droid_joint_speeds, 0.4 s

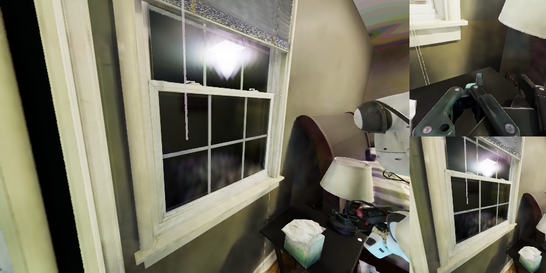R joints -52 27 -30 -159 142 91 8, 186 -440 178, 72 -67 -21, -68 -74 2, 56. Camera 217 514 706, 70 -69 -20, -70 -71 0

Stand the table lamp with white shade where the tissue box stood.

[-0.19, 0.30, 0.03, 0.27, 0.13, -0.07, 0.11, 0.36]
